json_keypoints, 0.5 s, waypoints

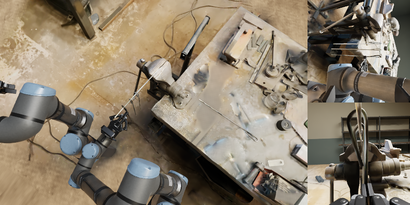R 315 164 140, 100 -5 -1, -5 -100 -3, 6. L 91 613 390, 48 -72 -50, 23 -45 86, 88. Camera 195 -110 1311, 22 15 -96, 56 -83 0
{"right": {"points": [194.8, 170.6, 141.4, 315.3, 176.8, 140.6, 313.9, 151.3, 139.7]}, "left": {"points": [32.8, 698.9, 450.0, 103.2, 588.7, 436.4, 78.3, 636.7, 343.4]}}

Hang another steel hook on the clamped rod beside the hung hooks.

{"right": {"points": [200.5, 171.9, 138.2, 320.9, 175.3, 137.3, 319.8, 155.4, 136.5]}, "left": {"points": [32.9, 699.1, 449.9, 103.2, 588.8, 436.4, 78.3, 636.7, 343.4]}}
